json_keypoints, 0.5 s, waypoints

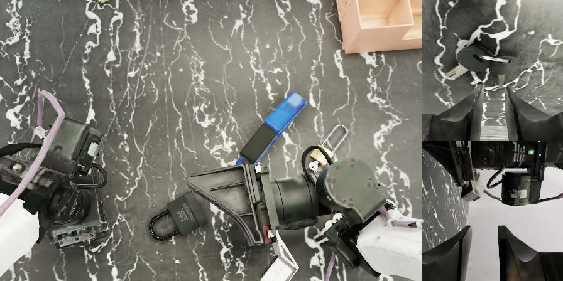R 246 16 139, -8 100 0, 1 1 100, 28. L 210 182 22, 1 0 -100, 16 -99 0, 20. Camera 160 10 750, 24 -3 -97, -10 -100 1
{"right": {"points": [256.0, -104.0, 140.0, 245.7, 15.5, 115.6, 246.0, 15.7, 163.3]}, "left": {"points": [208.7, 181.8, 142.2, 213.4, 161.9, 22.3, 207.0, 201.3, 22.1]}}

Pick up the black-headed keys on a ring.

{"right": {"points": [256.0, -104.0, 140.1, 245.7, 15.5, 116.2, 246.0, 15.7, 163.0]}, "left": {"points": [216.7, 174.6, 130.2, 215.4, 156.9, 9.8, 209.3, 196.6, 10.7]}}
